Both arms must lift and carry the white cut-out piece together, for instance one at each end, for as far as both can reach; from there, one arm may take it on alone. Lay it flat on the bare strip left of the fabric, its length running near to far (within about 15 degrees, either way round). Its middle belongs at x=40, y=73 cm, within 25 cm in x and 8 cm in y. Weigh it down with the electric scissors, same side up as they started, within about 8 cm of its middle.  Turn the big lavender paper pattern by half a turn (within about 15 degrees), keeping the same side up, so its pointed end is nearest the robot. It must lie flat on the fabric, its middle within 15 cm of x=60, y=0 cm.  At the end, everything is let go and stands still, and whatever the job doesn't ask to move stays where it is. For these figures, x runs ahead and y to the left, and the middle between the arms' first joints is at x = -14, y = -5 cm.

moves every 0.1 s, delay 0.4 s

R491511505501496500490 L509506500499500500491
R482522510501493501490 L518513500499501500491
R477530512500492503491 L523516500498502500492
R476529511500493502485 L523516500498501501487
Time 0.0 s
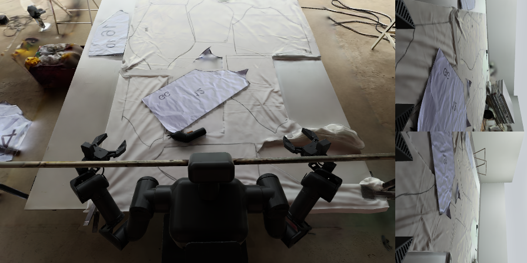C560 R618746396461524589592499540108e595771281 L396753392533528590594501465108e422773277

R476530511500493501488e500497488 L524515500498501501491
R476529510500493501492e504495487 L524515499497502501493e505495482
R476531507499495501485 L524514499497502501488e501493481
R473529506500496501488 L524515498497501501490
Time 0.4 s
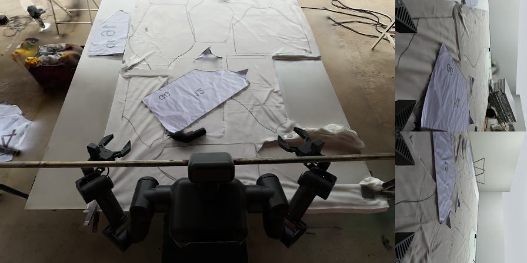C560 R611754401453522586587498548097e593772280 L403758392533530589594501465098e425773274

R473528505500497502490e499496488 L525515498497501501492
R472527502498500501482e501493480 L525514499497502501488
R470528496496502499485 L525514499497502501491e498492485
R468524495497502499489 L524514499497501501493e495490483
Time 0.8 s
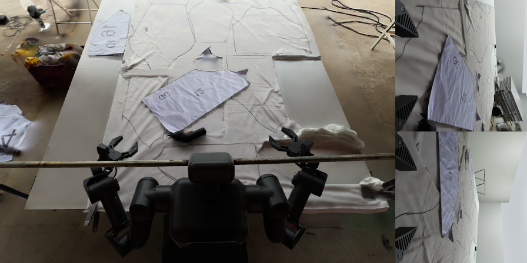C560 R601765404447521582584498555081e592771276 L412764392534534588593500463085e427772268

R470521492494507498487e491490472 L529516497495502502488
R471520490492511497490e494485466 L534517497494503502490
R476514489494506497492 L524511498496502501492
R480511489494507498490 L524511497496502501487e492492491
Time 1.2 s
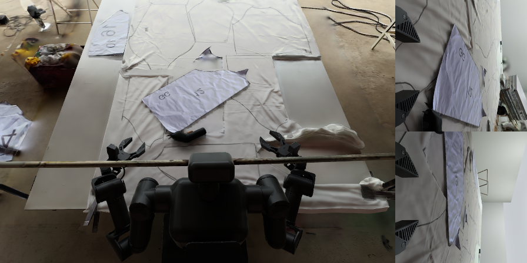C560 R590776405451524584586499551064e589768268 L422771392534539585593500462073e429771263

R484510488492512497493e497488479 L529514497495501503490e489491491
R484505490495508499495e508487483 L525512496496502502492
R485504489495506499493 L524510497496502501487
R490505490494509498495 L522511497495501502489
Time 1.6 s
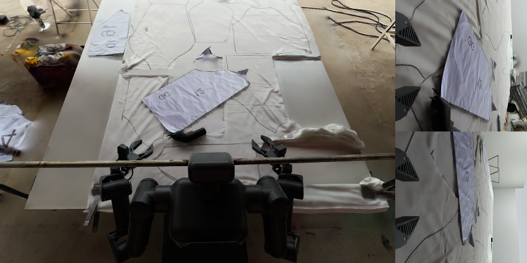C560 R583781402463533587592499540055e587765260 L430775391535544583592500461063e428769260

R487501490494508499500e503494493 L525509497495502502492e488497503
R491500494497504500500e514493496 L515504499497502501500e488496502
R493500495498502499495 L512504498498502501490
R495502495497504499495 L511505499498500502490
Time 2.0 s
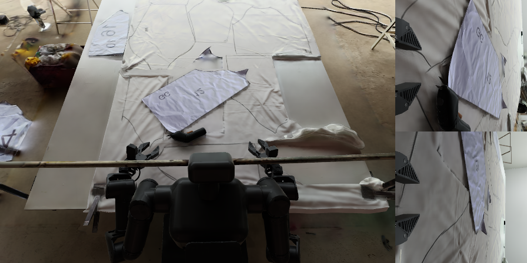C560 R579784398477542588596499526047e587762255 L440781390535551579592500460048e425767259

R494500495497504500500e509497500 L513504498497501501492
R495499496498504501500e514495500 L512502499
R496500496 L508501500499501501500
R495501497498501499500 L507502500e492498503
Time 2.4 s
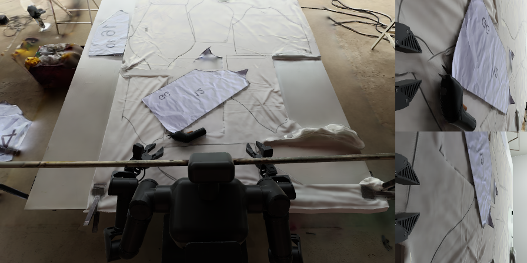C560 R577784395483546587598499520043e589760254 L445783389534555576591500459039e423766260

R497500497498502499500 L506501500499500501500e492497503
R496498499e516495502 L506502499
R497499499500502500500e520493502 L506502499499501501500
R498502497498502499500 L506501499
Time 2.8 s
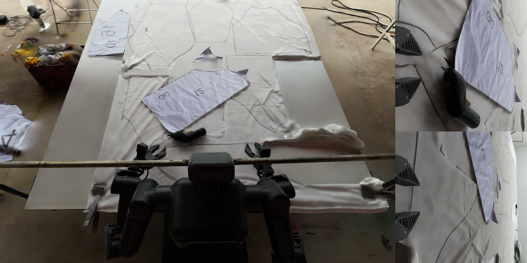C560 R576785394487549586599500515042e592759254 L449784389535557574591500458036e422766262

R498502497 L503500500
R498498500e505498501
Re505497500
hold
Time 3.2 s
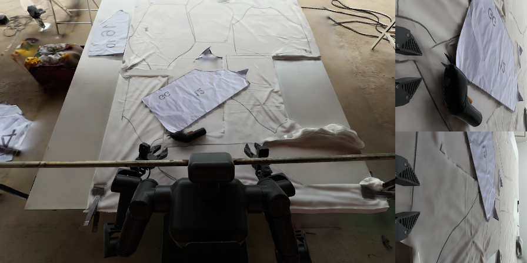C560 R575785393490550586599499512042e595758255 L451785388535559573590500457036e420766262

hold
hold
hold
hold
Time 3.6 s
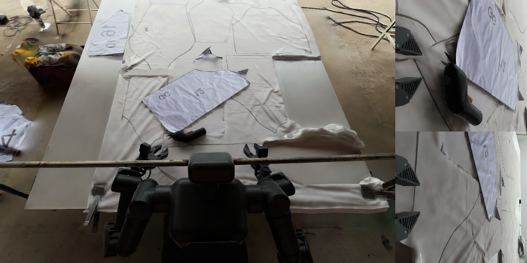C560 R575784393490550586599499512042e596758255 L451785388535559573590500457036e420766262

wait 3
L501507499499500500500
L501513499498500500500
L501516498
L500510498
L500509498498500501500
L500509499
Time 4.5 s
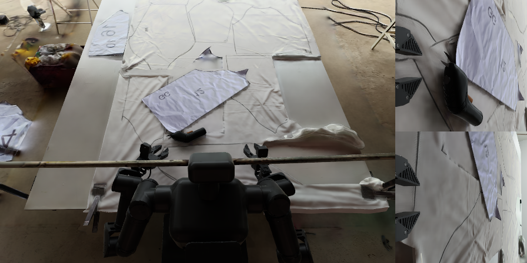C560 R575784393490550586599500512042e596758255 L452787388535559573590500457036e420766262

L501508499
L500508498
L499509498
L498511498498500500500e494496499
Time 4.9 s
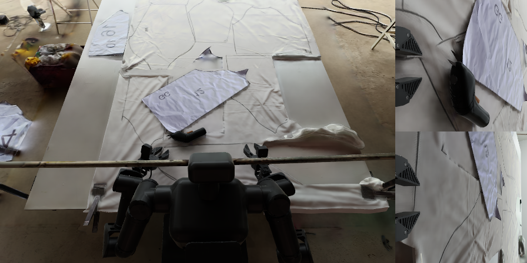C560 R575784393490550586599500512042e596758255 L452790388534561572590500457036e419765261

L497512498e494496500
L496510498
L495509498
L495508498
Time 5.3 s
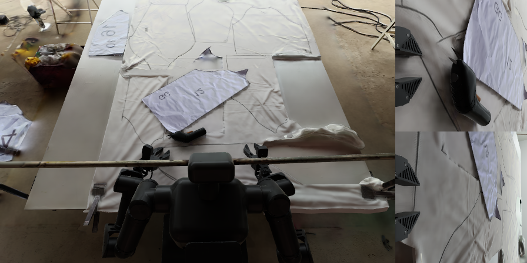C560 R575784393490550586599500512042e596758255 L453792388535560572590500456036e419765261

L495508498
L495508498
L495508498
L495508498
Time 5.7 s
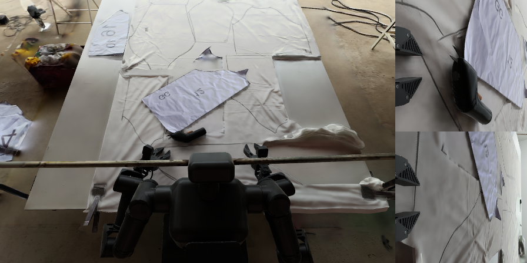C560 R575784393490550586599499512042e596758255 L453792388536560572590500456035e418764261

L495508498
L495508498
L495508498
L495508498
L495508498
L495508498
L495508498
L495506498
L495505498
L495505498498499501464
L495505499498499501464
L497506498498499500472
L500507496497500499489
L500506497498500499490
L499504498499500500490
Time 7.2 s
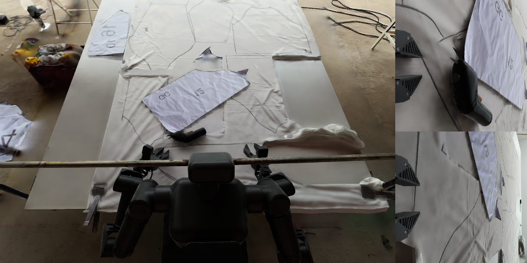C560 R575784393490550586599499512042e596758255 L452792389534560572590501457011e418764261

L499503498
L499503498
L499503499
L499503499
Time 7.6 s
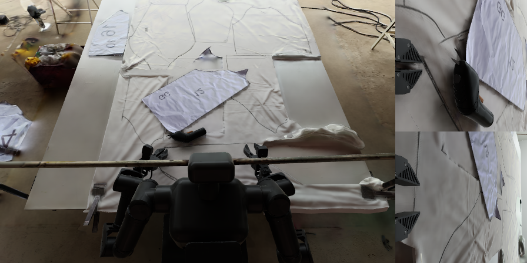C560 R575784393490550586599499512042e596758255 L452792388535561572590500456011e418764261

L499502499
L499502499
L499502499
L499502499
L499503499
L499502499
L499502499
L499502499
L499502499
R501501497 L497495499
R502501494 L494487499
R502503493 L491481501
R501503495e514488495 L489477504
R499502498e517489499 L493483504
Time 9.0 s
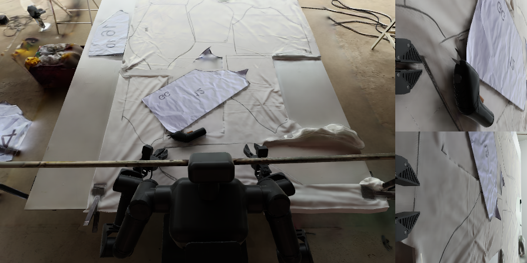C560 R575784393490550586599500511042e597757254 L452792387535561571590500456010e417764261

R500509498 L492486504504500499490
R499512499 L492486503505500498490
R498515499 L489488503505499499490
R498512499 L492491502505499499490e499493490
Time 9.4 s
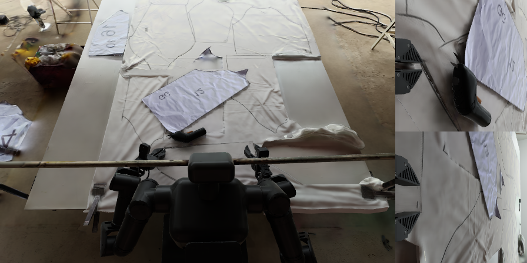C560 R576785391490550586599500511042e599754252 L449788387534563570590499457010e417764262

R498509499e508495501 L493493502504499499490e499493491
R498507499e509495501 L493495502503499500490
R498507499 L494494503503500500490
R499507499 L494494502503500500490
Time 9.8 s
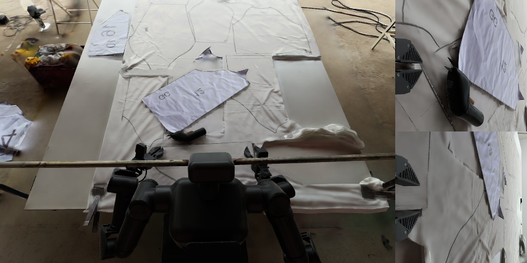C560 R576789391491550586599499511042e601753252 L447784387537557573590499456010e417763260

R499507499 L494494502504499500490
R498506500 L495494502503499500490
R498505499500500501460 L496496502
R498504499500500501460 L496496503
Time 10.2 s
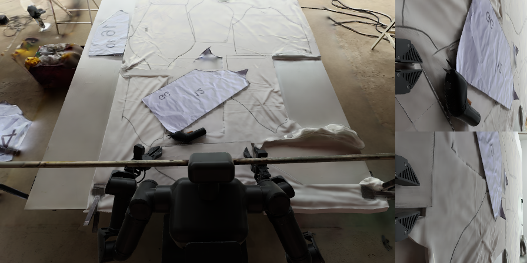C560 R576792391491550586599499511042e603752252 L445783387537556574590499456010e417762258

R500504498499500500466 L497496503
R501505498498500500484e503499501 L497495503
R501504498499500500491 L497495503
R501504498499500499491 L497495503
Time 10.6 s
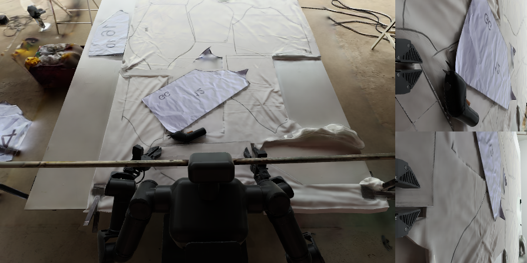C560 R575792392490549587599500511016e603752252 L445783387538554575590498456010e418761256

R501504498499500499491 L497495503
R501503499 L498497503
R501502499 L498498502
R501502499 L498499501
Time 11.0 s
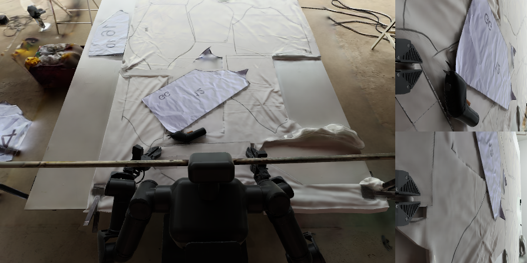C560 R575792391490549587599500512010e603751252 L445783387538554575590499456010e418761256

R501502499 L498500501
L498500501
hold
hold
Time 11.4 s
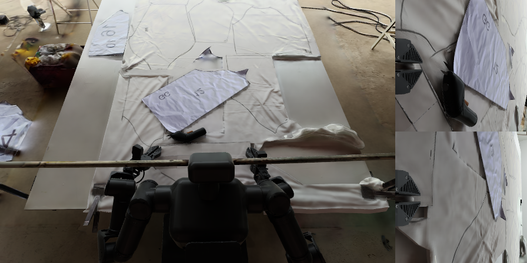C560 R575792391490549586599500512010e603751252 L445782388537553576590499456010e419761256

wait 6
R501483502507500501491 L499490500506499497490
R500466505515499502491 L498480501512499494490
R498456507519499502490 L497476500514499492490
R497450509520499502490 L495474501515498492490
R494440513522499503490 L493469503515498492490e510495488
R493443513521499503490 L493465503515499492490e501495493
R491446513518500503490 L491462504515500493490
